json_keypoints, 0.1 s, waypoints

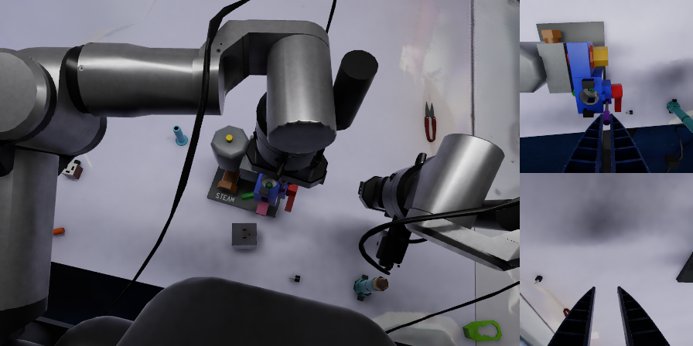R 381 -202 115, 25 1 -97, 3 100 2, 28. L 344 -11 201, 0 -1 -100, -8 -100 1, 8. Camera 127 -17 776, 36 8 -93, 22 -98 0
{"right": {"points": [350.7, -202.5, 231.2, 380.3, -225.6, 114.7, 381.8, -177.6, 115.5]}, "left": {"points": [344.0, -9.6, 321.5, 343.4, -25.1, 201.6, 345.6, 3.1, 201.3]}}

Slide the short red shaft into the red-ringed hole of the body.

{"right": {"points": [349.8, -202.6, 230.3, 380.6, -226.4, 114.2, 381.7, -177.5, 114.7]}, "left": {"points": [344.1, -9.7, 317.4, 343.7, -21.2, 197.5, 345.2, -1.3, 197.2]}}
